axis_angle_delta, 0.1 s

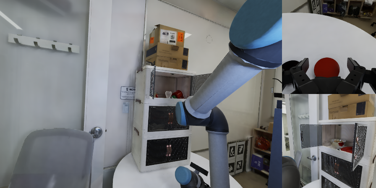R 422 -175 71, 20 -81 -55, -97 -25 1, 80. Camera -68 461 628, 94 -35 -3, -35 -94 6

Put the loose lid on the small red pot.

position: 0.3 -0.1 0.2; rotation: -0.27 -0.96 0.03 0.3; gripper: 8.0
